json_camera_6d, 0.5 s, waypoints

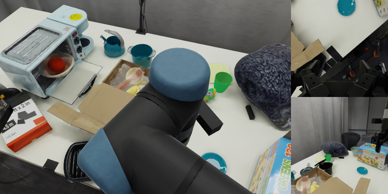R 51 136 494, 3 58 81, 48 71 -52, 81. Camera 777, 0 -61 -79
{"arm": {"position": [0.051, 0.136, 0.494], "rotation": [0.878, -0.403, 0.257, 0.477, 0.708, -0.521], "gripper": 0.081}}

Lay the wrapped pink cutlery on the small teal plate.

{"arm": {"position": [0.004, 0.020, 0.627], "rotation": [0.845, -0.516, 0.141, 0.519, 0.728, -0.447], "gripper": 0.068}}
